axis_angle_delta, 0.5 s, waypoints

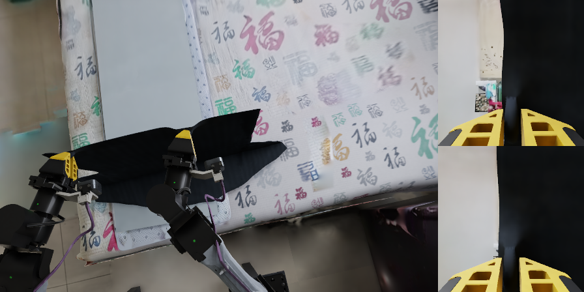R 475 -152 506, 93 -34 -11, -12 -2 -99, 9. L 479 129 502, 90 -37 -23, -26 -2 -97, 9. Camera 285 -187 1200, 21 -5 -98, -20 -98 1

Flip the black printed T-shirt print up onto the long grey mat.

right position: -0.2 0.1 0.7; rotation: 0.35 -0.88 0.32 1.3; gripper: 0.0
left position: -0.7 0.0 1.5; rotation: 0.20 -0.97 -0.17 2.8; gripper: 0.0
